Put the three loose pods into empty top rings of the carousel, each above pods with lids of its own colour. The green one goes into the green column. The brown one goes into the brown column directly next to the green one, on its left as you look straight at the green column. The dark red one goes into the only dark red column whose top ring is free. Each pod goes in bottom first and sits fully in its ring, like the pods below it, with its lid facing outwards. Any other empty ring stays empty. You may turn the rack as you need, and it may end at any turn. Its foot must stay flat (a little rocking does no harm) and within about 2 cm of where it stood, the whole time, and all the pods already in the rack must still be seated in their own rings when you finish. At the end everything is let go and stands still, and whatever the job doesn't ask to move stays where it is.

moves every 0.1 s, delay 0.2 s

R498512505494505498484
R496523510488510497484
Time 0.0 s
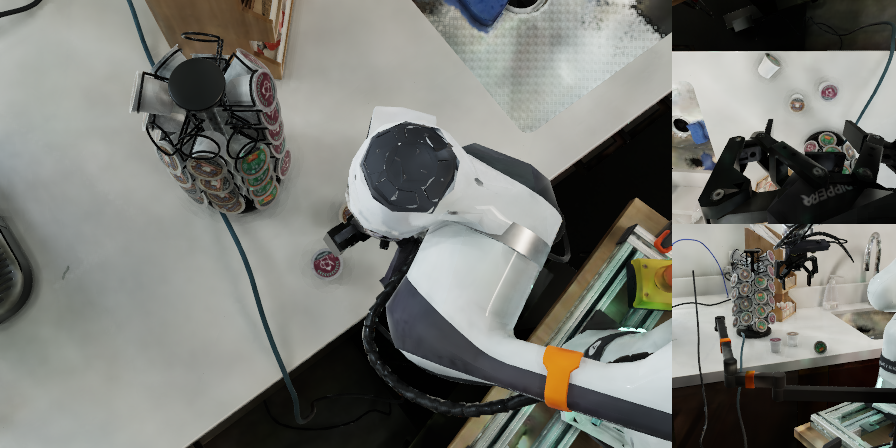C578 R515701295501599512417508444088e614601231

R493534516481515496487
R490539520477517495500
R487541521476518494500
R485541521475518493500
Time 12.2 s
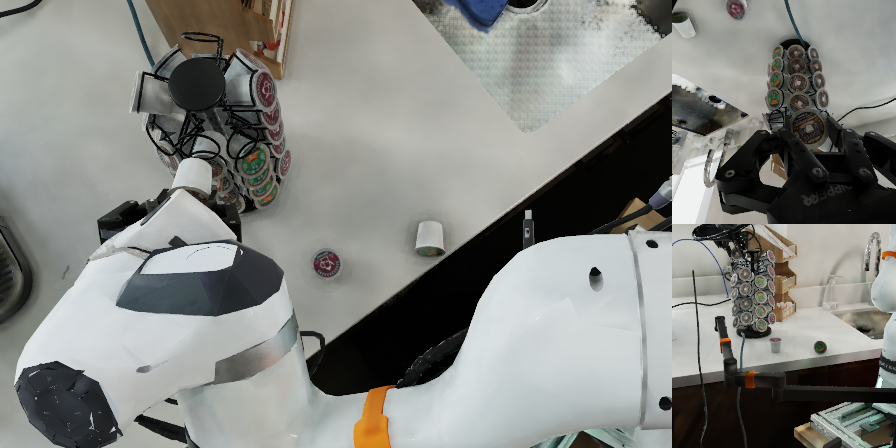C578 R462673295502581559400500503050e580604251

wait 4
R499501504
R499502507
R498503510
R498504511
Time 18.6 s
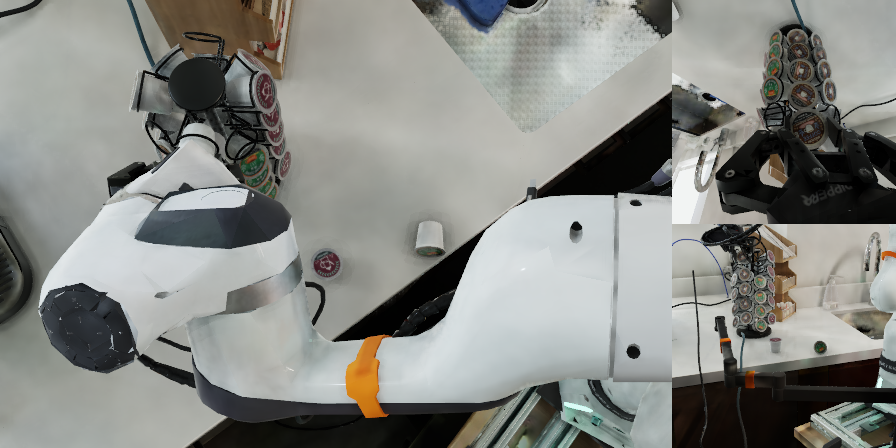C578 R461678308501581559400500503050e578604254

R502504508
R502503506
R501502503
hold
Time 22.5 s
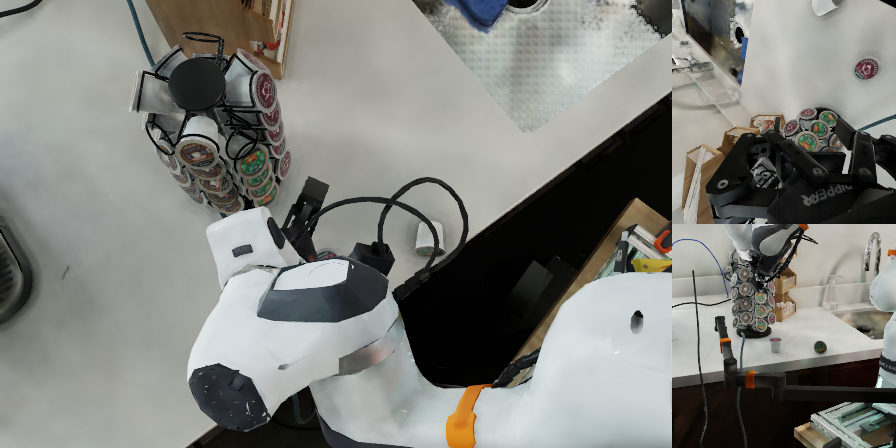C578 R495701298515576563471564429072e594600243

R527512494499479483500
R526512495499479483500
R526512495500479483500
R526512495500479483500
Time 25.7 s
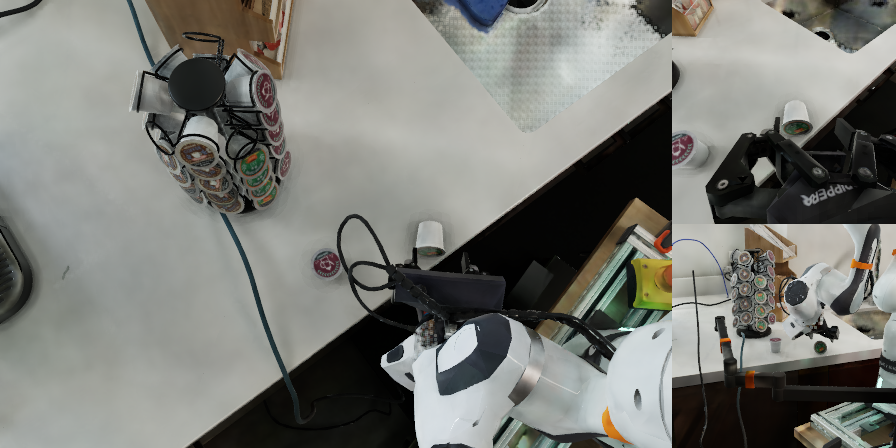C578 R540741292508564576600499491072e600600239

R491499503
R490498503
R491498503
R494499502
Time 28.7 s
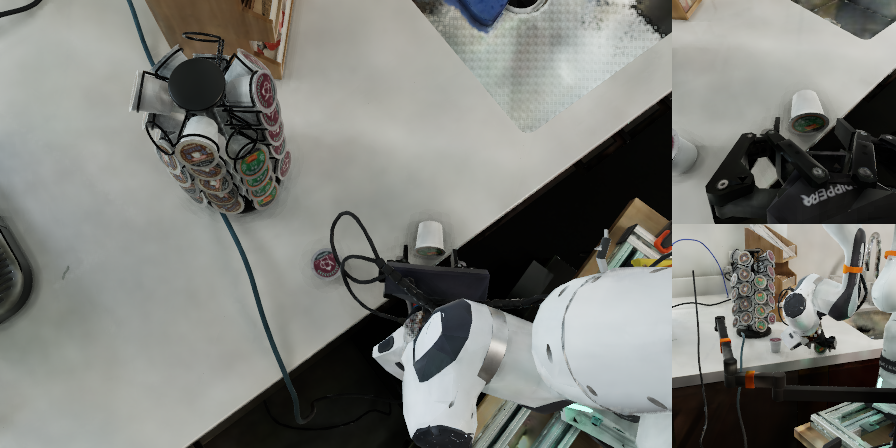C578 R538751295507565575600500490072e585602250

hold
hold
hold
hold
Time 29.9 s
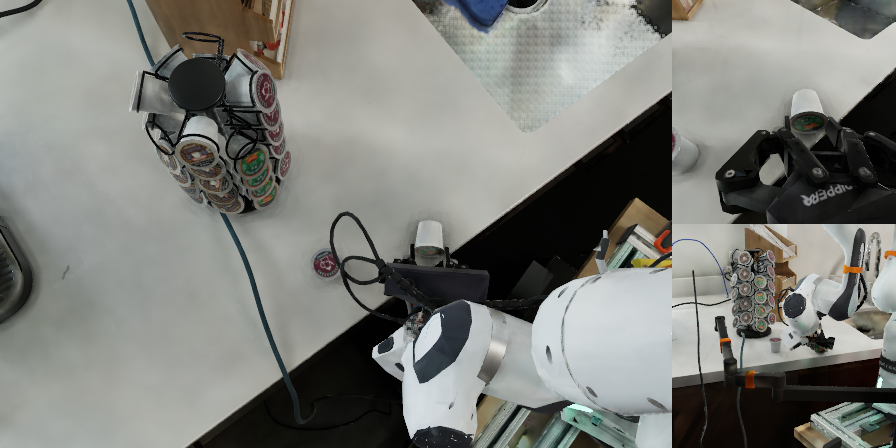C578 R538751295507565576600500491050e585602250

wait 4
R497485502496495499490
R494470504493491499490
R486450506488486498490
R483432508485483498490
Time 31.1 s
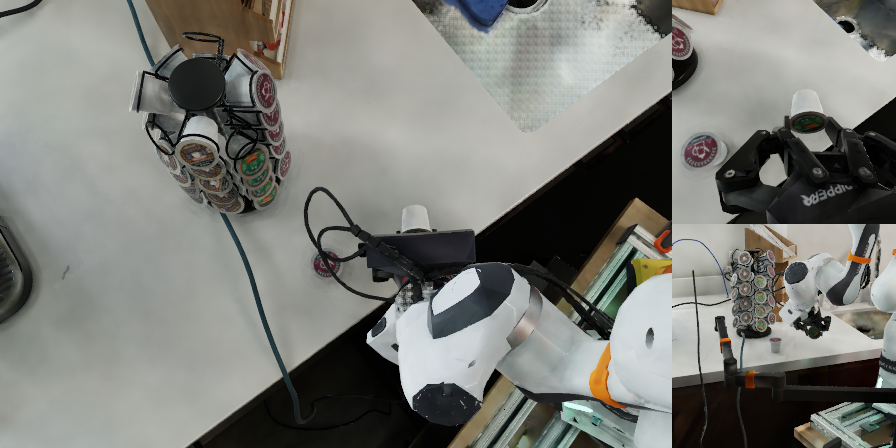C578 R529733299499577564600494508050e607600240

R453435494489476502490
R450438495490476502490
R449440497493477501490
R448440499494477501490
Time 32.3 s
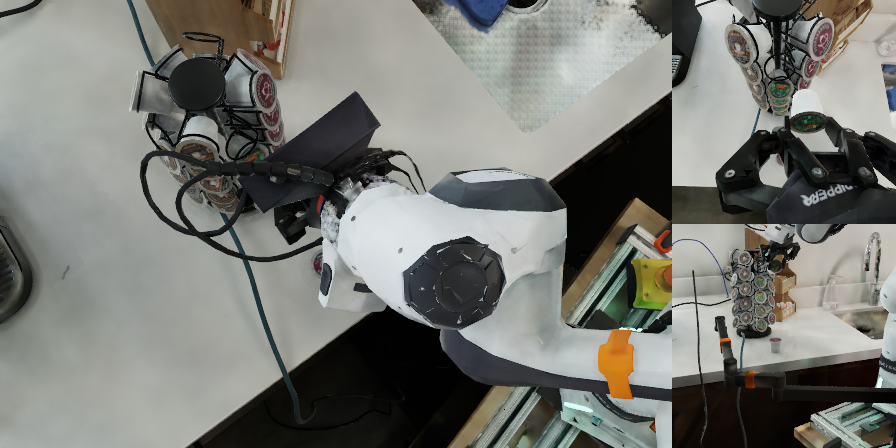C578 R491682305465581546578498562050e624601245

R479497499496490501490
R480496499496491501490
R481495499496491501490
R482494499496491502490
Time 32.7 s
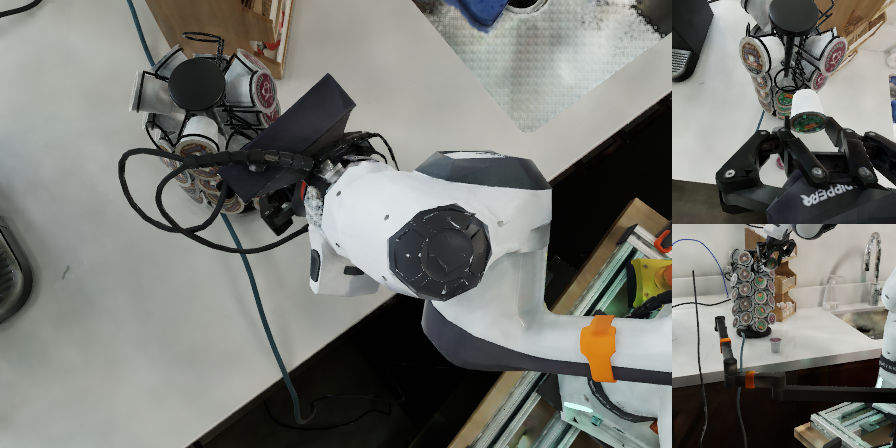C578 R487682306463582543574497568050e621601247

R484495498496493502490
R487496497497494502490
R489496496497495502490
R490496495497496502490
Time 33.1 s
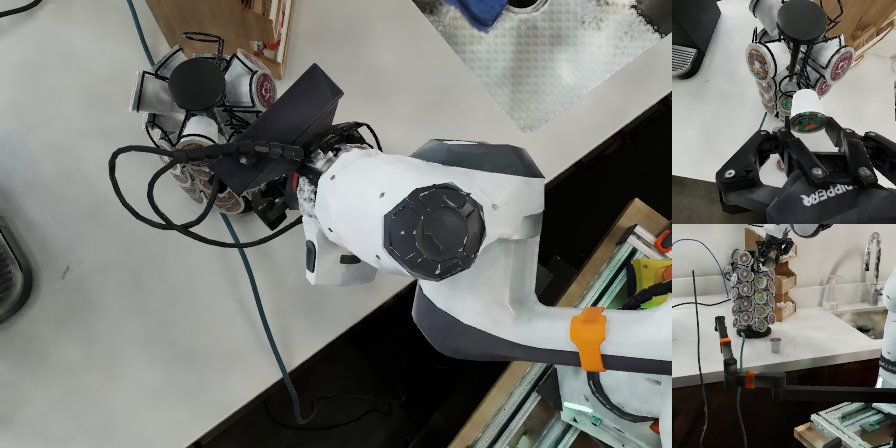C578 R485681308462583541571498570050e620600248

R491496495497496502490
R491496495497496502490
R492497496497497501490
R495498498
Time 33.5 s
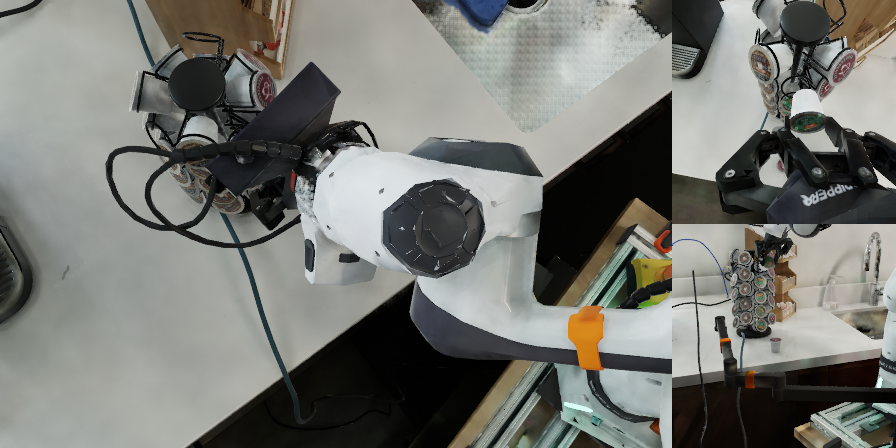C578 R484680307460583539570499572050e619600249

R497500499
hold
hold
hold
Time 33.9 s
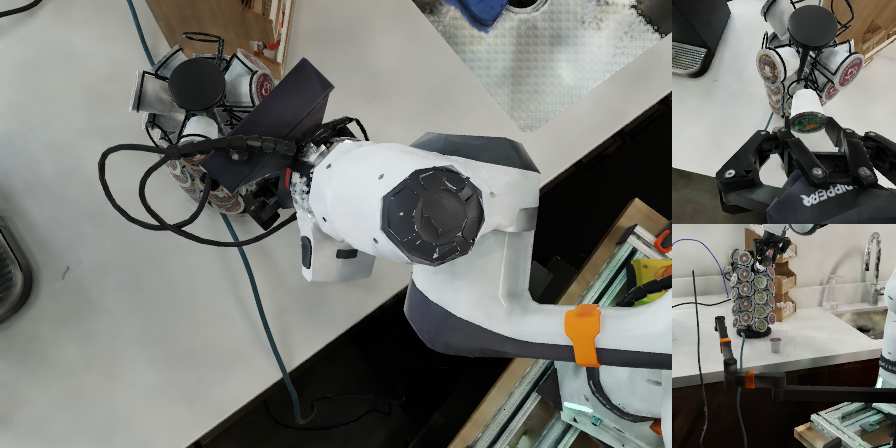C578 R482680306459583537568501573050e619600250

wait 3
R499501501501499501490
R497503503502499502490
R497505503502499502490
R499506504
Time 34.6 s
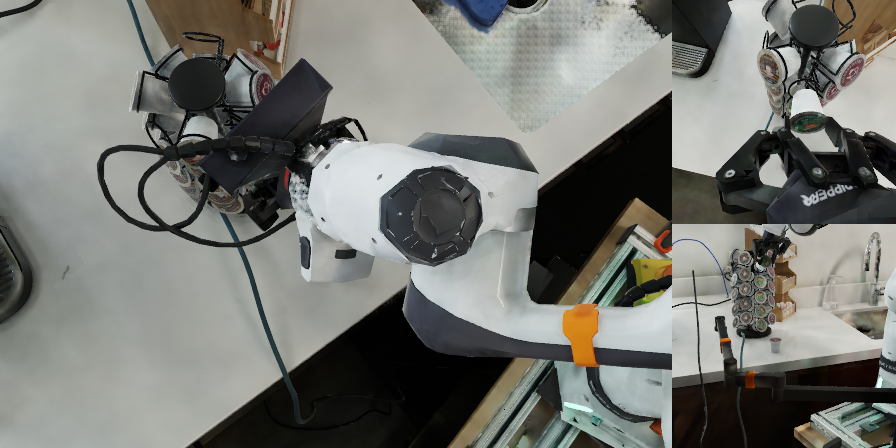C578 R481680306458583537568502574050e618600250

R502505504
R503503504
R504502504
R504502504
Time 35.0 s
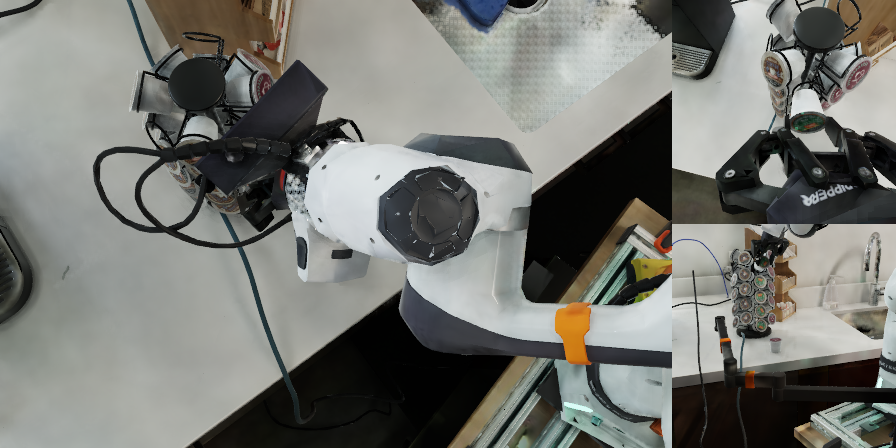C578 R480681306457583537567502574050e617600250

R504502504
R504502503
R503501501
R502500500
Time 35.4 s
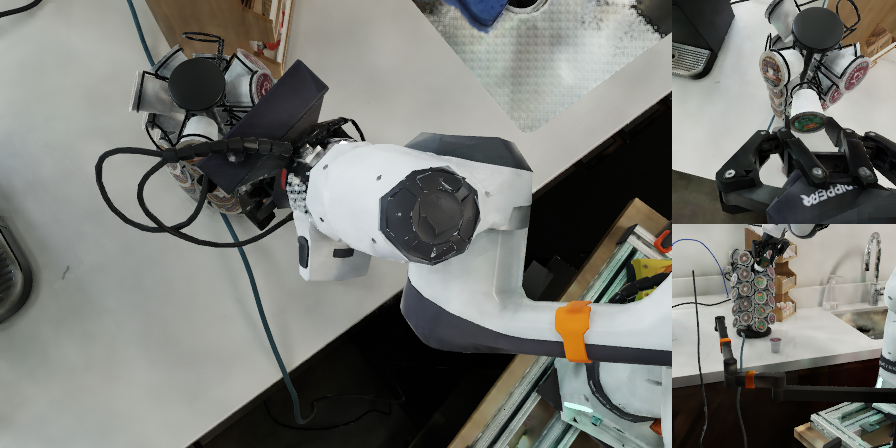C578 R481681307457582538567501574050e617600250

R501499499
R501498498
R501498498
R501498498
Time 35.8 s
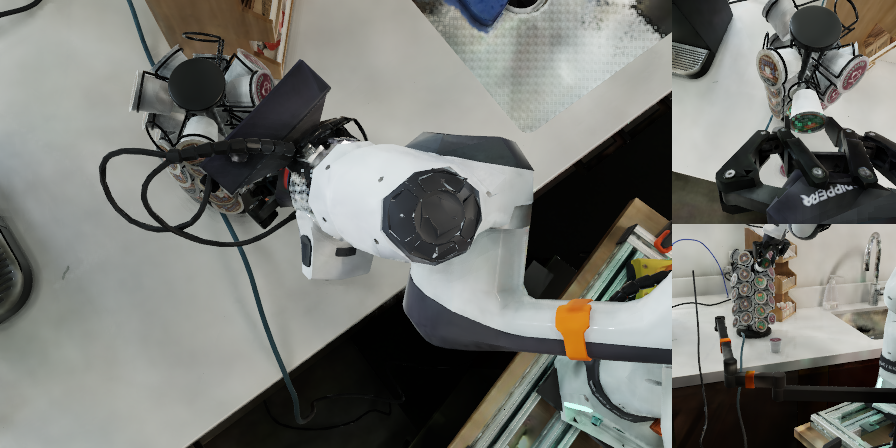C578 R481682308457582538567500574050e617600250

R501498498
R501498499
hold
hold
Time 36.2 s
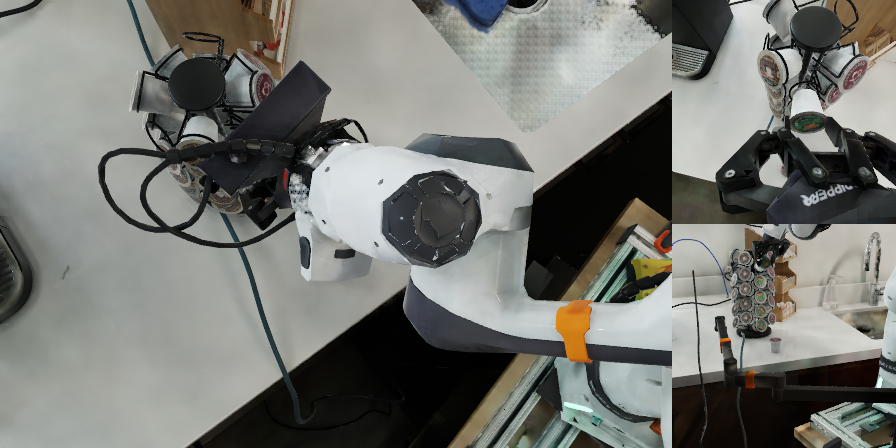C578 R481681307457582538567501574050e617600250

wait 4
R499502502
R497503504
R495504505
R493505506
R492505506
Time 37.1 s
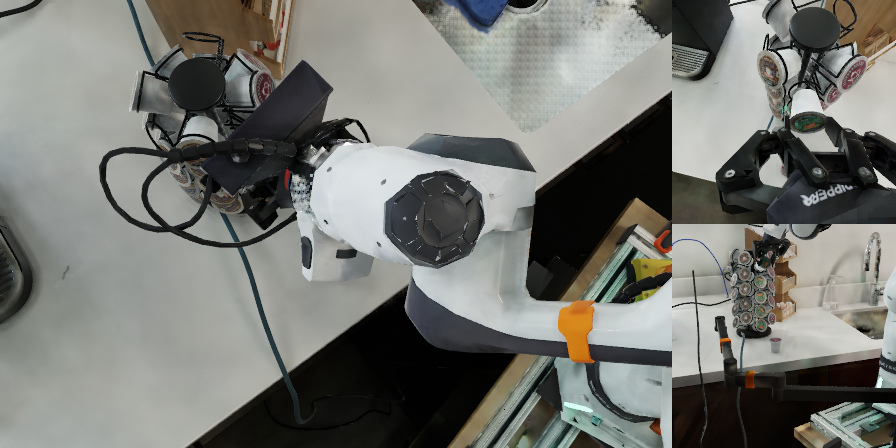C578 R481681307457582538568501574050e618600250

R492504505
R492504505
R492503505
R492502505
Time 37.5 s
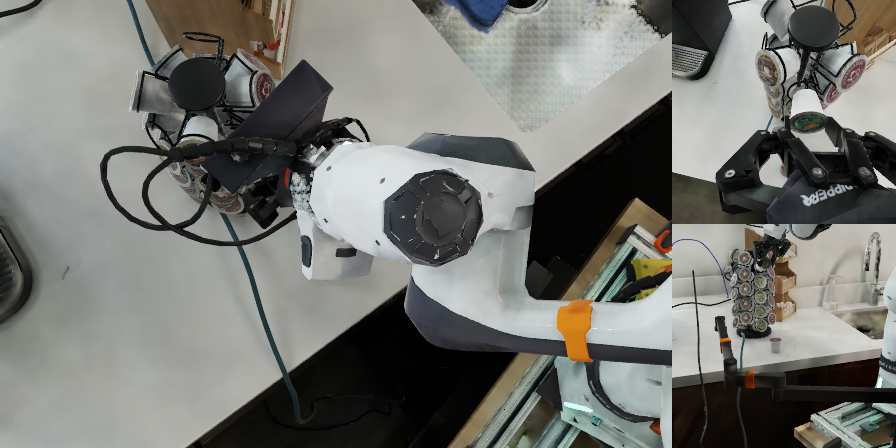C578 R481682308458582538568501573050e617600250

R492502505
R492501505
R493501504
R495500503
R497500501
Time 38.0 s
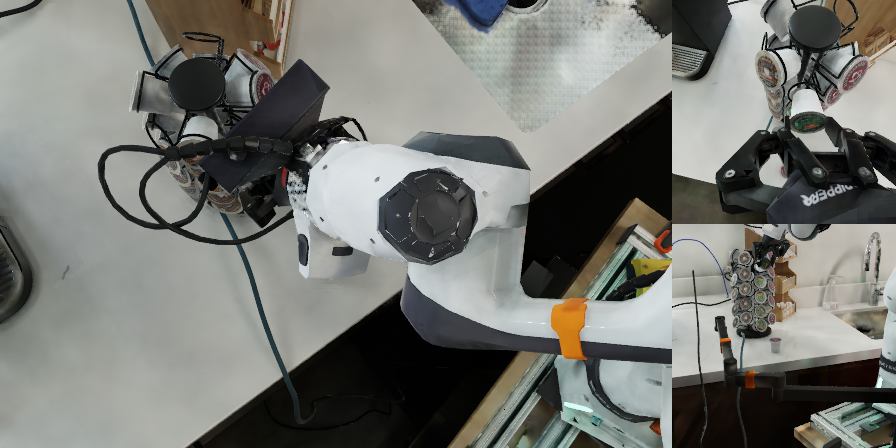C578 R480682309458582538568501573050e615600250

hold
hold
R501499498
R501499498
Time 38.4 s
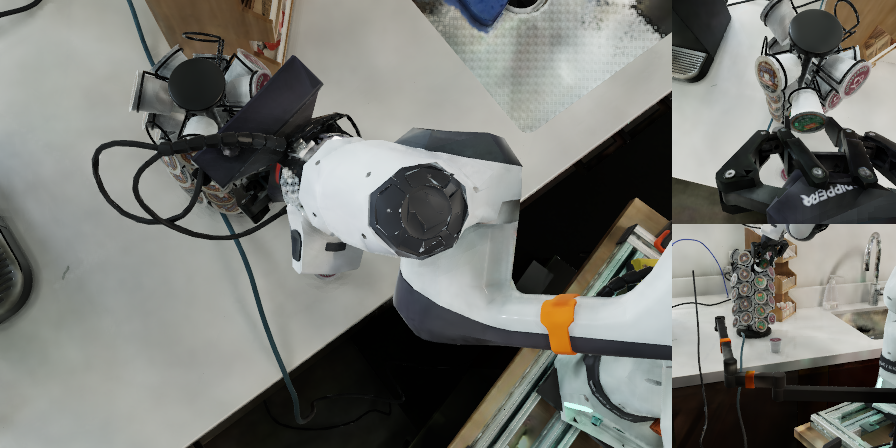C578 R479683309458582539568501573050e614600251

R501499498
R501499498
R501499498
R501499498
R501499498
R501499498
R501499499
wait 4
R501501499
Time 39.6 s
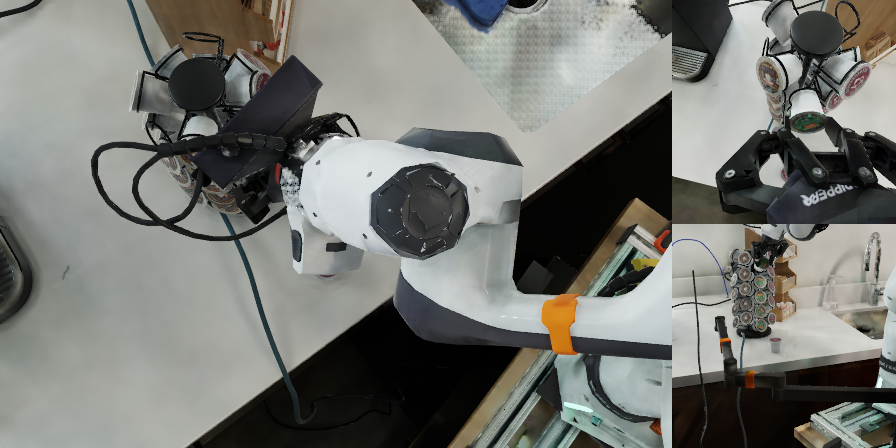C578 R479682309457582538567501574050e614600251

R501501499
R502501499
R497504503
R493506507
R492507507500499500490
R489508509
R486508509
R485508509
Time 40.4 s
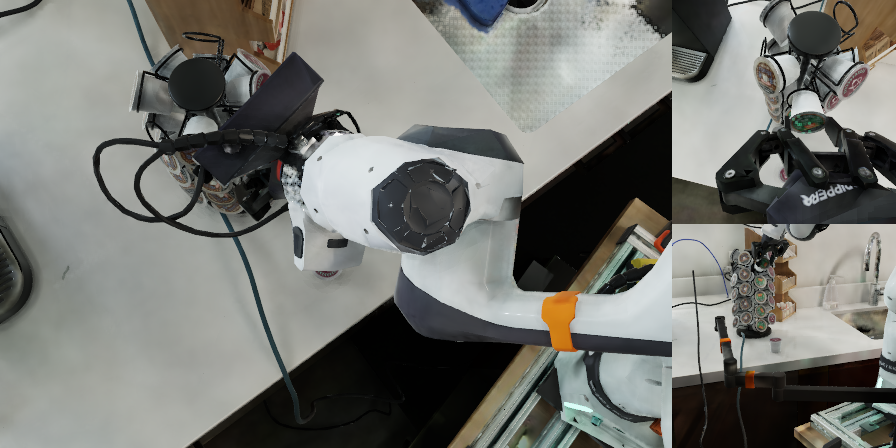C578 R479683310457582538567500574050e614600251

R484507509
R484506509
R484506509
R484506509
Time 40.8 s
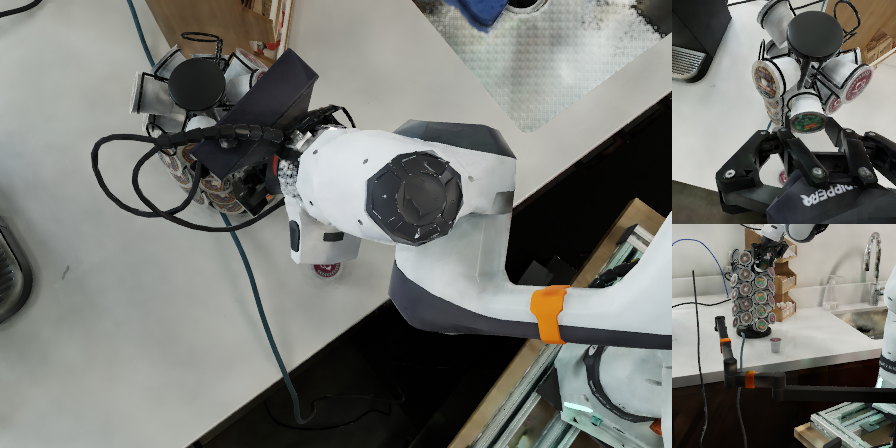C578 R478684312457582538567500574050e611600252

R486505507
R488504506
R489503504
R490503504
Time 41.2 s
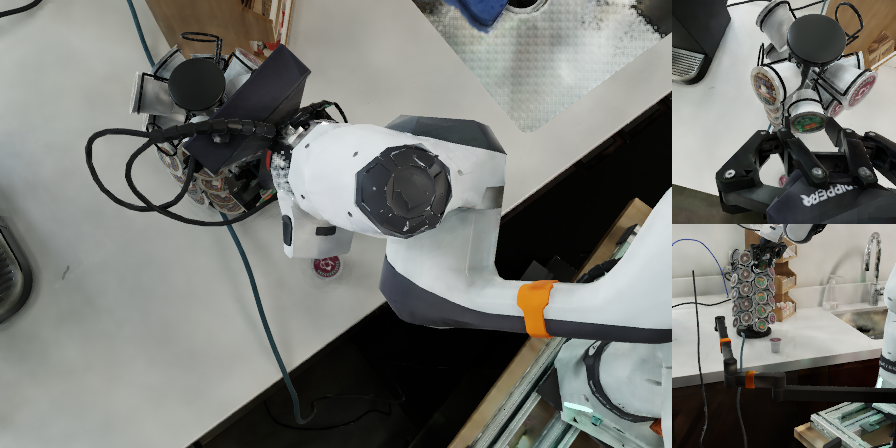C578 R476685313457582538567500574050e609599252

R491503503
R491503503
R492503503
R494502502
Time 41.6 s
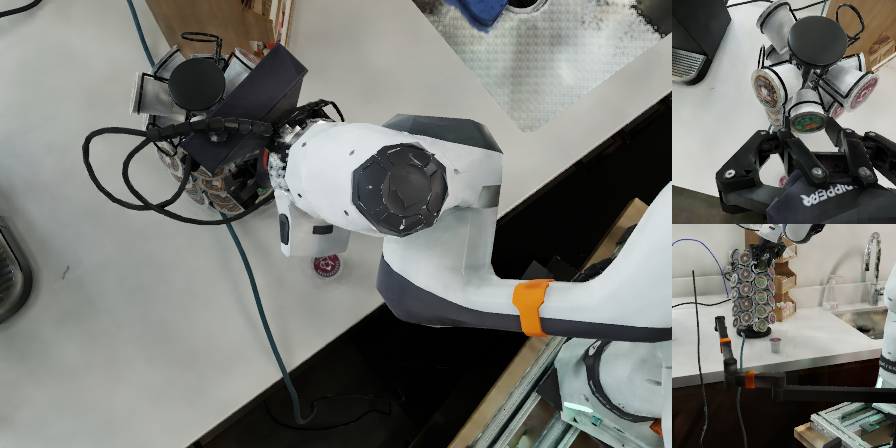C578 R475685314457582538567501574050e608599252

R497501502
hold
hold
R501500502
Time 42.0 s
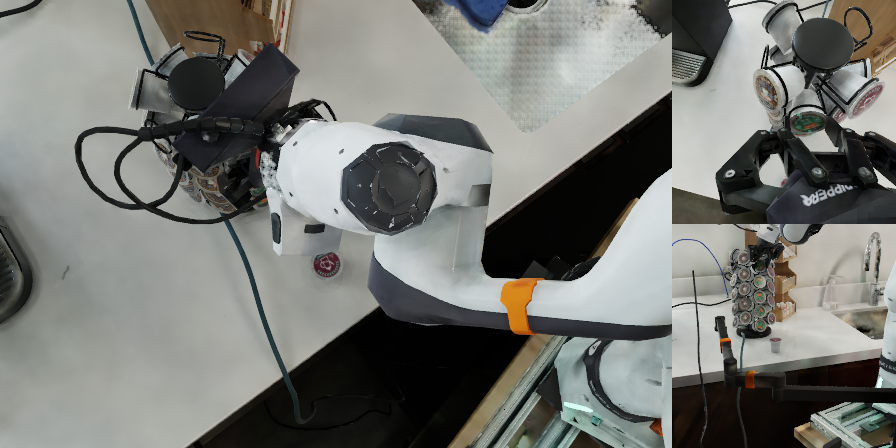C578 R474686314457582538567501575050e606599253

hold
hold
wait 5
R500500500500500500514
R500500500500500500508
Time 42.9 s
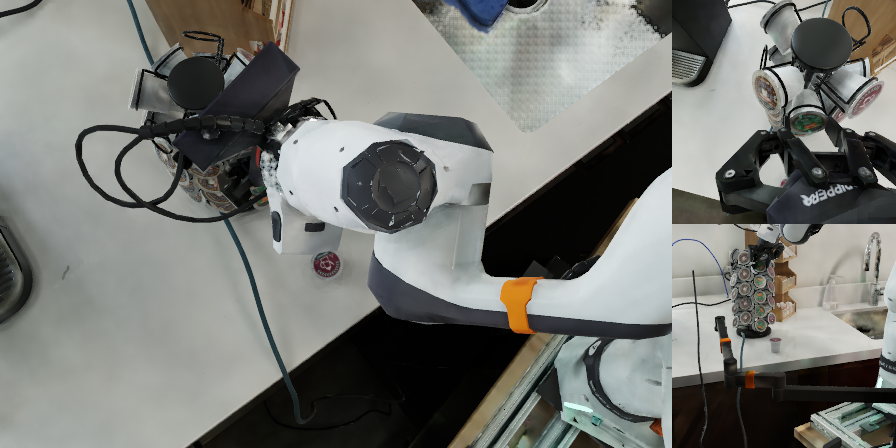C578 R474686314457582538567501574050e606599253

R500500500500500500508
hold
hold
hold
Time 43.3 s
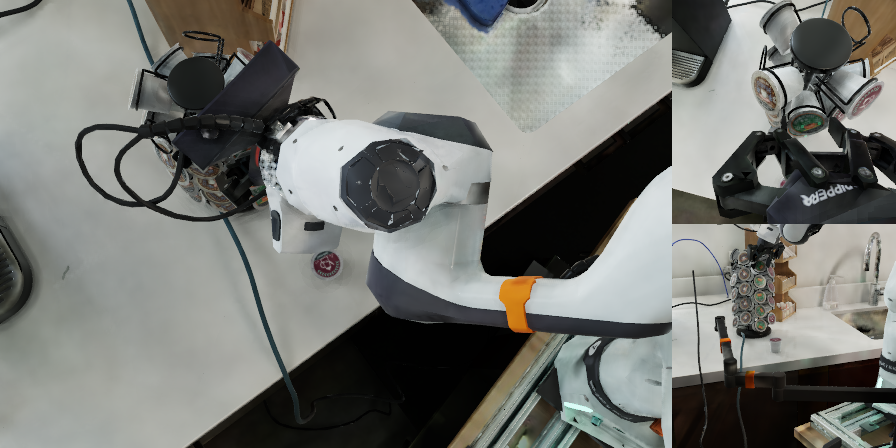C578 R474686315457582538567501574057e607599253

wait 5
R510490491
R518479483500501500500
R523466480496507498531
R529457479491513496531
R525454484488518495528
R517455489486521494519
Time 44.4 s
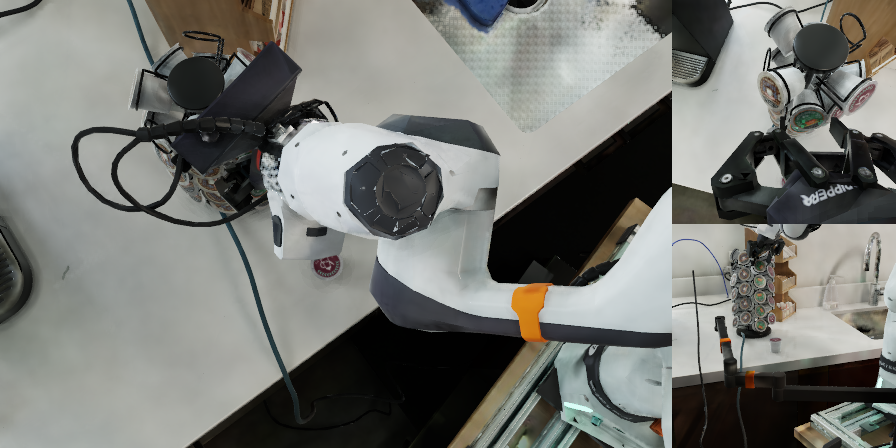C578 R477677311460584537571502571073e611600251

R507463495486522494511
R499471500485523493500
R491479506485524492500
R484484512486524492500
